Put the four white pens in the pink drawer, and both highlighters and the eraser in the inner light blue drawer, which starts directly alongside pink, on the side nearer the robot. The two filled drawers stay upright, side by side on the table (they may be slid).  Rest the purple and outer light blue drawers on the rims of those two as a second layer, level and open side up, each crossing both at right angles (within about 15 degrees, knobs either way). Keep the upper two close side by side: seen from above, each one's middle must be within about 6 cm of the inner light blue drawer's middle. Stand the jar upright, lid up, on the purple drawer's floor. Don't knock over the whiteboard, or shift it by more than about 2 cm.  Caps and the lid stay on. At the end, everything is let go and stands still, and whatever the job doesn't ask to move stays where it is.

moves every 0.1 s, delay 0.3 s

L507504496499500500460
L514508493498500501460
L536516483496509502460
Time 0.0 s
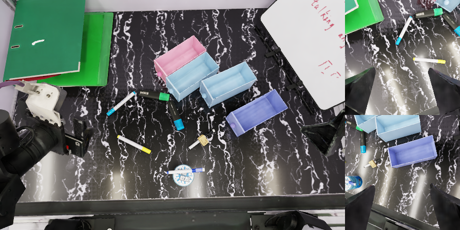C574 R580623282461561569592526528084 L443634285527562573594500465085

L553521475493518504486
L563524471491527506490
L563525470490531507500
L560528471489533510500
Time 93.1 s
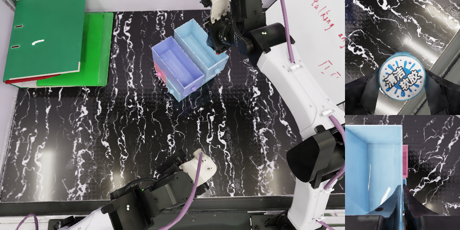C574 R526654354456567559581501559002 L510667255555573540559500419062

R501502498 L500502501
R501502498 L500502501
R501502498 L500502500
R501502498
R501502498
R501502498
R499505499500500500498 L495495499499501503490
R496508499501501500498 L490487498498503505490
R496513498 L494464511500504503490
R497515497 L498443525503505499490
R497510497500501500498 L500436545505504496490
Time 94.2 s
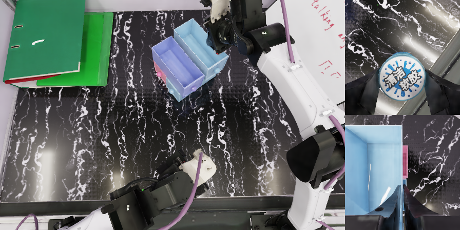C574 R526655355455567559581501559002 L510666255554574540559501419062

R497503498 L499440555506504496490
R498502496 L495458562506505498490
R498503495 L494473564505505501490
R498502494 L494483565504506501490
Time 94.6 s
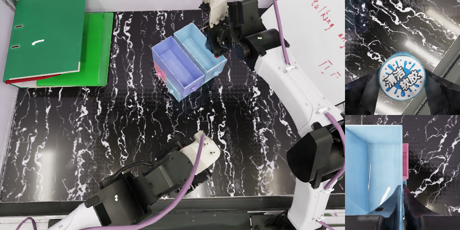C574 R526659355455567559581502559002 L510649265557570543559501419062

R499502494 L496483566504506500490
R499503493 L498483567505507498490
R499503493 L499483568505507498490
R499502493 L499486569505507498490
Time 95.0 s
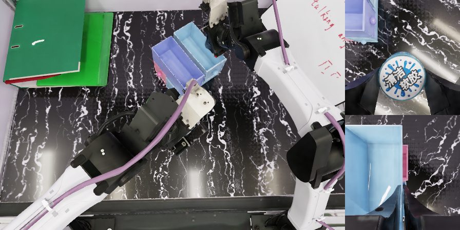C574 R526659355455566560581501559002 L507639289557567548561505421062

R499503493 L499488570504506498490
R499503494498500499514 L500490562503505498490
R499503494498500500511 L500491554503505498490
R499502496498500500510 L502493535502505498490
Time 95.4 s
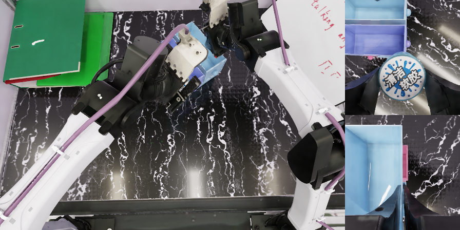C574 R526659355455566561581501558002 L504634317557563552562508422062

R500497499 L503494520501505498490
R503486498499500499500 L504496505500506498490
R504480493496500498500 L505496499500505498490
R503459497499500499500 L505496496500505498490
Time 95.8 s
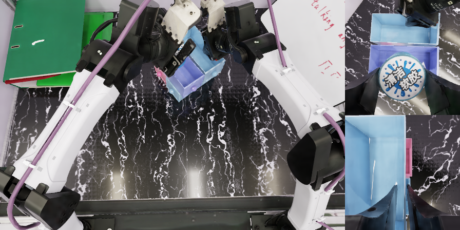C574 R526662353456568558581502558013 L503632333557561554563510423062

R500439506504500501500 L505496496500504499490
R504439507507501502500 L505496497500504499490
R509451503506502501500 L505496497501504498490
R518475490502504500517 L504497498501503498490
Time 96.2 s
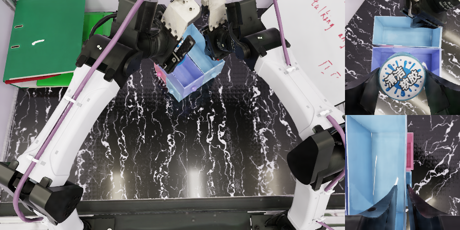C574 R526654351457570557581503558013 L503632334558561553562509422062

R526480482501506499517 L503499498
R536481467502507500513 L502500499
R543481457503508500500
R549490454503509500500
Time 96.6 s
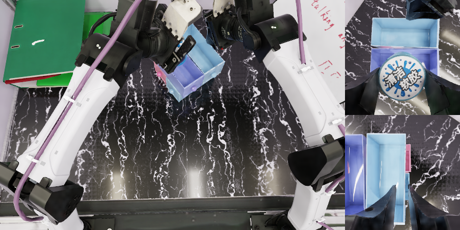C574 R527645350456568559582503558023 L504631334560561552560509420062

R549495458504509499500
R538500473504507499500 L499497500
R528504484504505499500 L499495500
R517503500504503500500 L499495500
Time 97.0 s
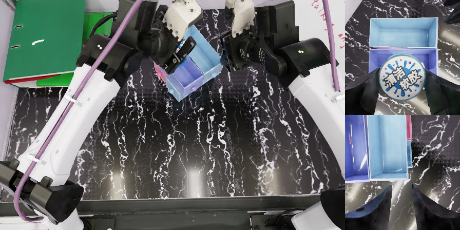C574 R540643330461571558585503552030 L504633333561561551559508420062

R511503507504502500500 L499495499
R508499511504501500500 L499495499
R506498512504501500500 L499496499
R506498511504501500500 L499496499
